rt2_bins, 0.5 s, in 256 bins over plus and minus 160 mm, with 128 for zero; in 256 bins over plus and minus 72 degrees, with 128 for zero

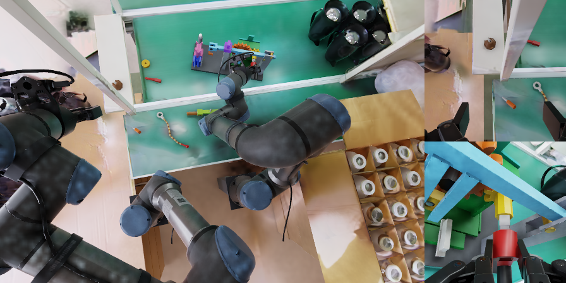R 591 -380 112, 53 -65 -54, -23 -72 65, 27. L 373 281 409, 47 -2 -88, -1 -100 2, 78. Camera 140 -14 994, 13 -11 -99, -18 -98 8

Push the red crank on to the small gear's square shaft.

0 132 126 128 128 128 128 255 128 128 128 128 128 128 30
